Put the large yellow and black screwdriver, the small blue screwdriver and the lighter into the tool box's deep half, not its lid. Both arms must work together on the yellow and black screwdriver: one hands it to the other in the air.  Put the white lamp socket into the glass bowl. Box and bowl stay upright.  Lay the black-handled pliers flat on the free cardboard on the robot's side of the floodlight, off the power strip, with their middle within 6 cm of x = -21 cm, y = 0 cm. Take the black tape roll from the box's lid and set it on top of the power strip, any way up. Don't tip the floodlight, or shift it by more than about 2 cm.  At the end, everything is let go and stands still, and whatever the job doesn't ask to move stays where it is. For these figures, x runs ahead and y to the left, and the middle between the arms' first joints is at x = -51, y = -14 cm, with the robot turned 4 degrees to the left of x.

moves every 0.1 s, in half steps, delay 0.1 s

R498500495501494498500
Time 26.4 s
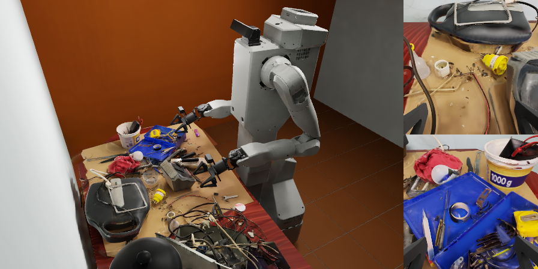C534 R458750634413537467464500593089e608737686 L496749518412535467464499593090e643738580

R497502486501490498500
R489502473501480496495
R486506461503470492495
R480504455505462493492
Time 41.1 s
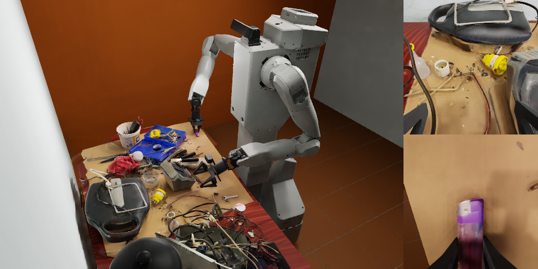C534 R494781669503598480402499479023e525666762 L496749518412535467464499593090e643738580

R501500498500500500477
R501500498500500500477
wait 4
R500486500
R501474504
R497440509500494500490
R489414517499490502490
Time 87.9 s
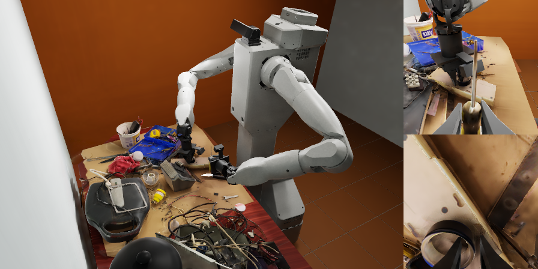C534 R484773583511599494451500413019e482702693 L513737549455522587589500546020e626672466

R494494498 L494492500
L497496501
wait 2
R498484499
R496468501
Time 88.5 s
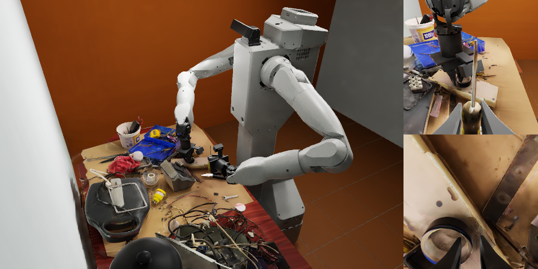C534 R483772582510599494451499413019e482701693 L512736549455521587589501546020e626672466

R503446499492510487500
R510436497485518476500
R518452498480524467506
R534476500476526461506
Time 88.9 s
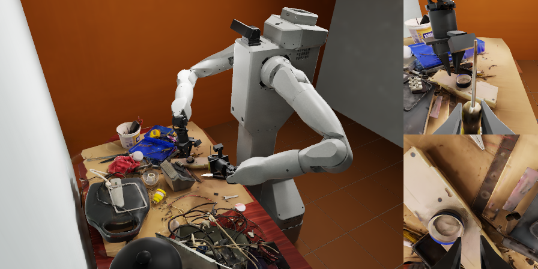C534 R482757579522596480442496419022e484702697 L512736549455521587589501546020e625672466

R547492500474526459507
R547496500476524461505
R543496494474522467505
R538492488473522469500
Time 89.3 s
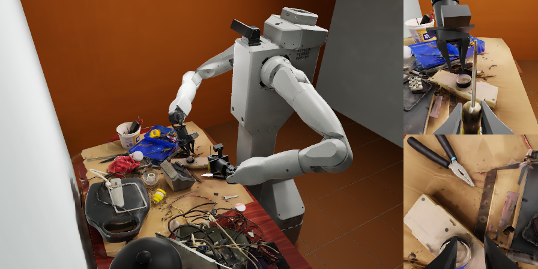C534 R489754576539581456427497431029e493708705 L512736549455521587589501546020e625672466

R542496490474522472505
R542500490473520473500e571546532
R544500490472520473505e575546529
R541500485469522474500
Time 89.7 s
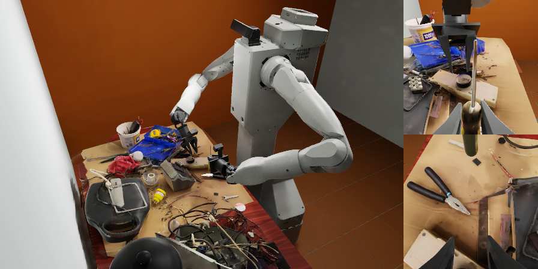C534 R493750572543562434417497444034e504716711 L512736549455521587589501546020e625672466

R547500483469520474505
R548500483468520476500
R543500481467520480505
R545498480465520479500
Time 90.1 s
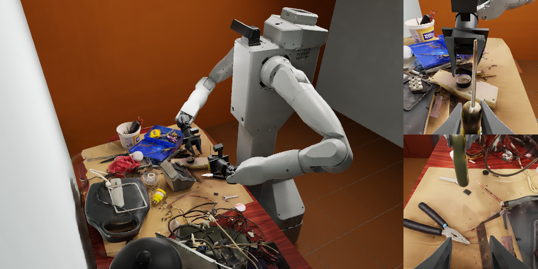C534 R499749568538538415409497458040e518723715 L512736549455521587589501546020e625672466

R547498476462520480505
R547500476462522480500
R544504478466520483505
R539504480469518487500
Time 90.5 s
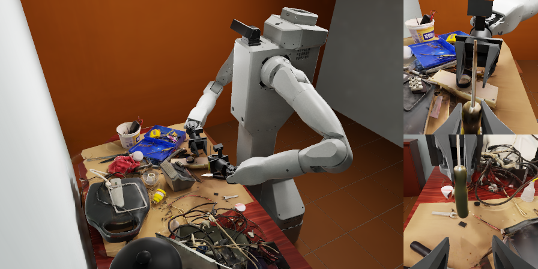C534 R506747563527509404404498473045e532730715 L512736549455521587589501546019e625672466

R526502486478512490500e563528484
R516502491487508493500e547520487
R510502495495504496500
R509504499
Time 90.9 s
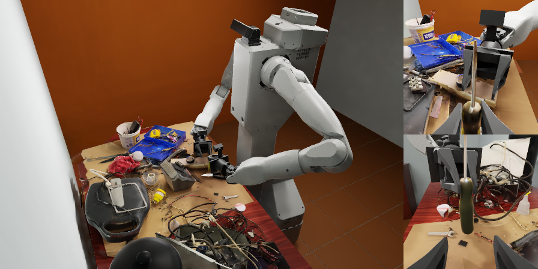C534 R510746560521496402402499479047e541734713 L512736549455521587589501546019e625672466

R502504501
R501504503
R502504501
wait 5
R504500489
R507498479
R512496455
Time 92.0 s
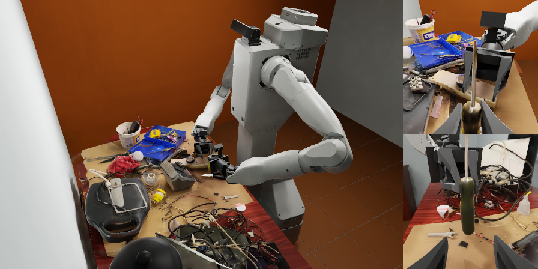C534 R510747560520497402402500480047e542735711 L512736549455521587589501546019e625672466

R522492433
R517486430
R510484436
R502490458
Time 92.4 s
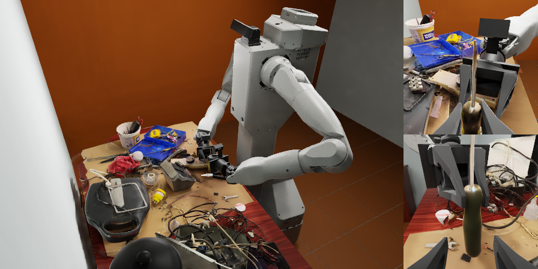C534 R514746547520496402402500480047e542738703 L512736549455521587589501546019e625672466

R498494476
R497498490499500502460
R498500495499500502460
R499498497499500502468
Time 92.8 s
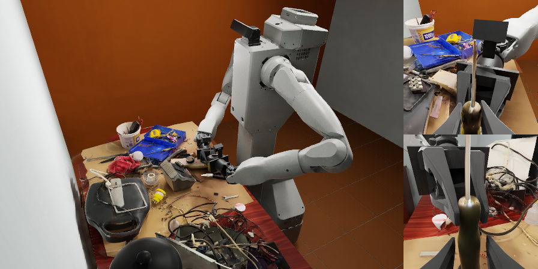C534 R514746545520497402402500480022e542740699 L512736549454521586589501546020e625672466

R498498499499500502479
R498498499499500502479
R498498499499500502479
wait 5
L502500501500500500527
L502500501500500500527
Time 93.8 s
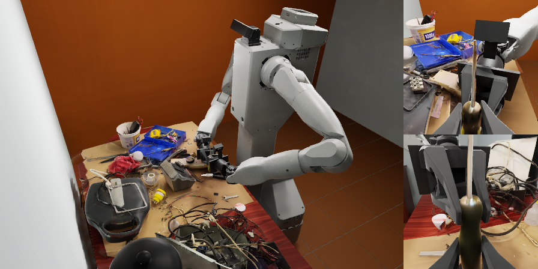C534 R514746545520497402402499480022e542740699 L512736549454521586588501547022e625672466

L502502501500500500523
L501502498498500499505
hold
hold
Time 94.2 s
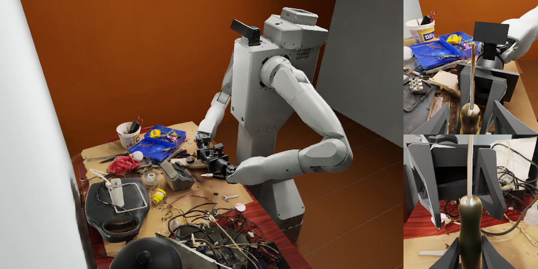C534 R514746545520497402402499480022e542739700 L512736549454521587589501546045e626671466

hold
R498498512 L505498491
R494500523 L511496483
R489506549504498499490 L520492462
R479508571508498501490 L527488444498500499500
R464514587519494505490 L533484433487500493500
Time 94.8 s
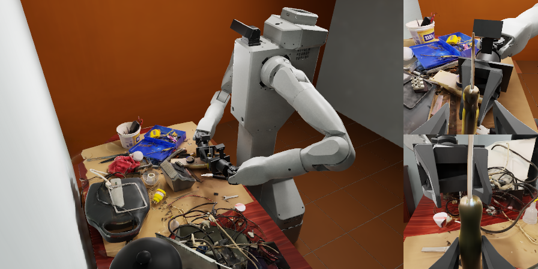C534 R511745552521498402402499479022e539736706 L516734545455520587589501545045e628666466

R453518589528492506490 L532480429480498491500
R440516591535490510490 L529478436476498489500
R428510589538488514490 L526476446478500490500
R422508593541486515490e436440554 L518482462484500492500
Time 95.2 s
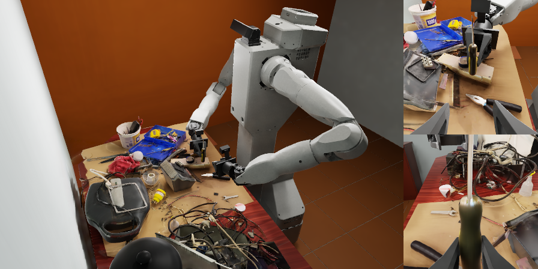C534 R502750570528522407404500471022e531727719 L522731531457536582589500546045e633653464

R416508597543486516490e436438547 L511488474489500494500
R417512602544486520490 L505494491
R416512604546484521490
R413512605545484523490
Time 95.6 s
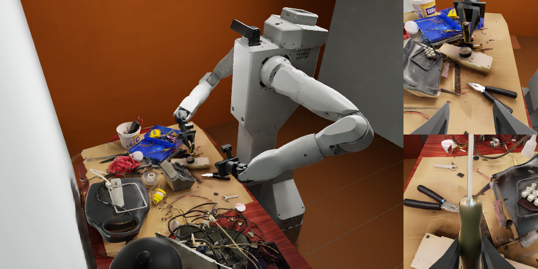C534 R486753590534553422408500460022e518714728 L523729528458541581589500547045e635647465

R410510604544486524490
R407512605544486524490
R410510604542486524490
R407508605541486528490e467454514
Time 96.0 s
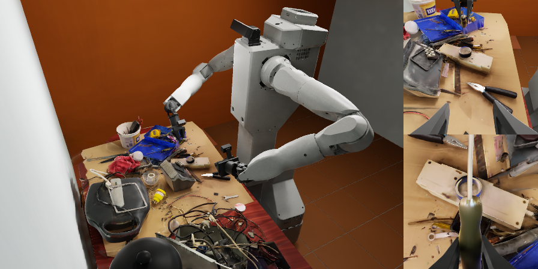C534 R470756611531579447414500449022e508702733 L523729528458541581589500547045e635647464

R407508605541486528490e473458511
R412512604541486528490
R412510604540486529490
R413508600537486532490
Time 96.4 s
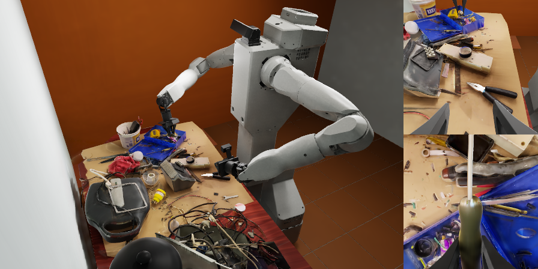C534 R453759633518596476420500439022e503694735 L523729528458541581589500547045e635647464

R415514599537486532490
R443546571534486529490
R467574539529488525490
R492576510515494512490
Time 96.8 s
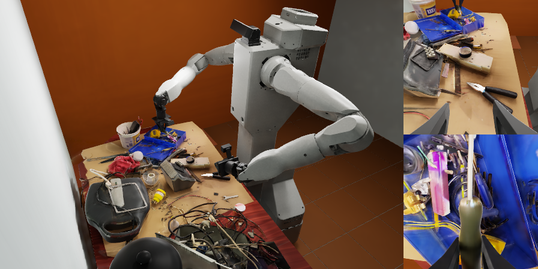C534 R439767650496600503427499432022e501691735 L523729528458541581589500547045e635647464

R507566492e509538480
R499536496e510526489
R501526503
R501518509502500501514
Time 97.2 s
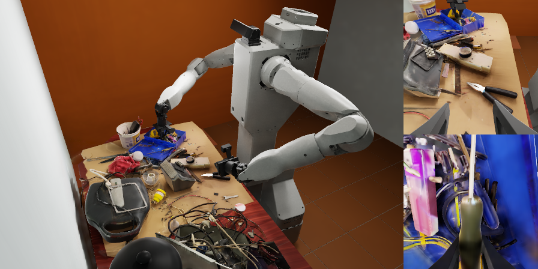C534 R440774647496600503428499431022e501695732 L523729528458541581589500547045e635647464

R501516509502500501513
R500516511502502501511
R505508504
R503504503
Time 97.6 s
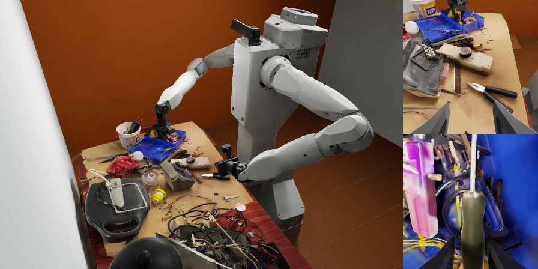C534 R439776648495600504428499431033e502696732 L523729528458541581589500547045e635647464

R501504503
hold
hold
hold
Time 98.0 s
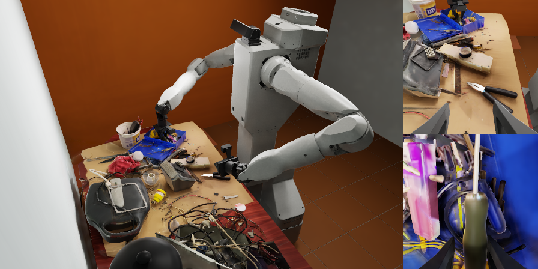C534 R440777648496600504427499431033e502695733 L523729528458541581589500547045e635647464

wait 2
R500486500
R503472499
R503438499495498496500
R499408497490498492500
R489390502485500488500
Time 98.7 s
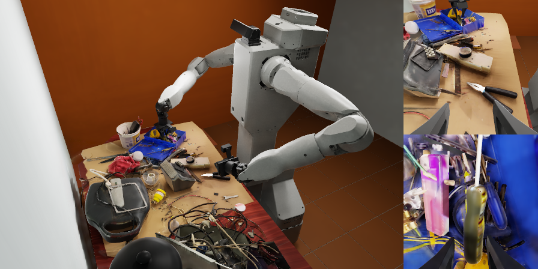C534 R442768648500600501428500431033e502692735 L523729528458541581589500547045e635647464

R488392504480500484500
R494424504484500486500
R496454505491500490500
R501480503
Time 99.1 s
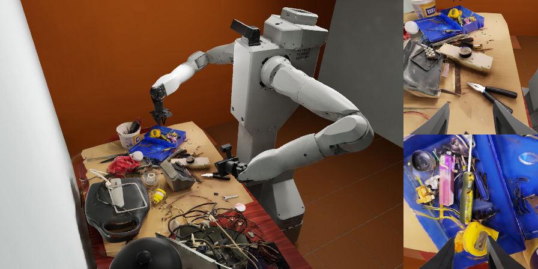C534 R439751649508599489427499432033e501686739 L523729528458541581589500547045e635647464

R503494497
R503496499
R501496498
hold
R501496498
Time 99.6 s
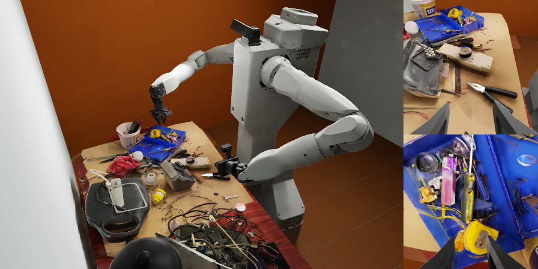C534 R440751649510599489427499432033e501686739 L523729528458541581589500547045e635647464

hold
hold
hold
hold
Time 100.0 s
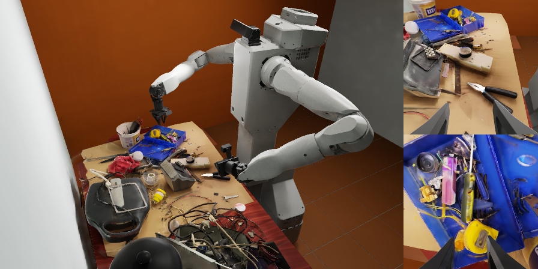C534 R440750648510599489427499432033e501686739 L523729528458541581589500547045e635647464

hold
hold
hold
hold
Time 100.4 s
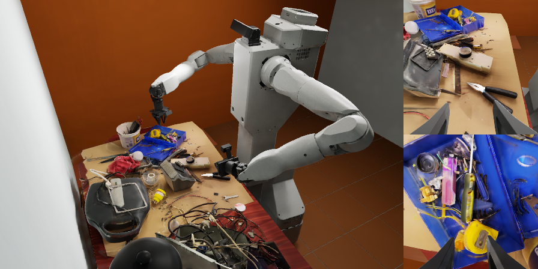C534 R440751648510599489427499432033e501686739 L523729528458541581589500547045e635647464

hold
hold
hold
hold
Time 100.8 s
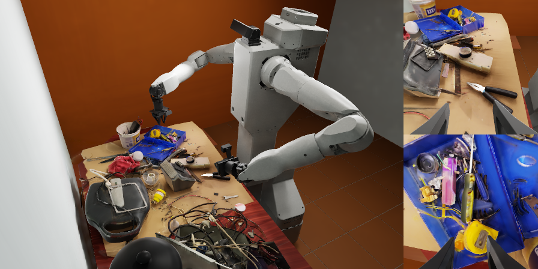C534 R440750648510599489427499432033e501686739 L523729528458541581589500547045e635647464

hold
hold
hold
hold
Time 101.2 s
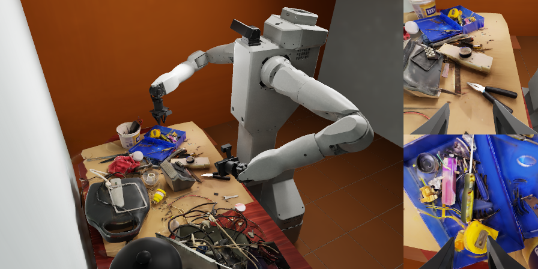C534 R440750648510599489427499432033e501686739 L523729528458541581589500547045e635647464

done
